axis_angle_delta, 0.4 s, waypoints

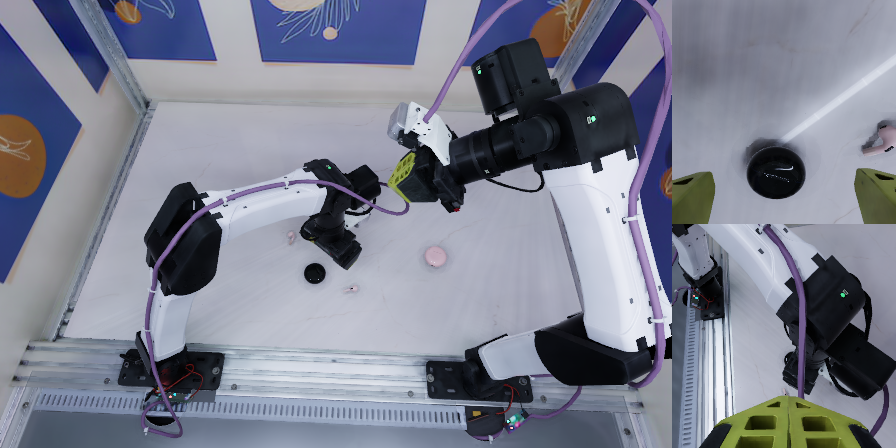R 194 -104 392, 9 76 -65, 99 -16 -5, 0. L 246 -3 69, -1 1 -100, -64 -77 0, 72. Camera -132 -38 836, 50 3 -86, 4 -100 -1

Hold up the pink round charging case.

right position: 0.0 0.0 0.0; rotation: -0.67 -0.54 -0.50 0.1
left position: 6.0 9.3 -2.0; rotation: 0.01 0.02 1.00 35.6; gripper: 7.2
